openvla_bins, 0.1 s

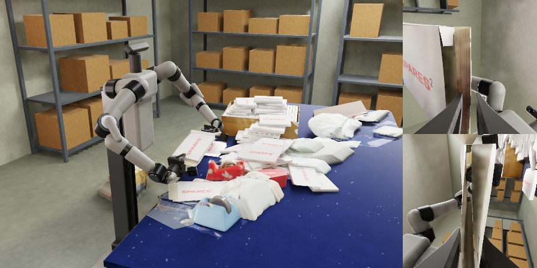R -82 107 1712, 41 -54 74, 11 83 55, 17. L 12 -9 1857, -29 -16 -94, 21 -97 10, 15. Camera 891, 0 -94 -34

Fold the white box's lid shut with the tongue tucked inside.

128 128 128 128 128 128 36 130 127 132 140 132 124 102
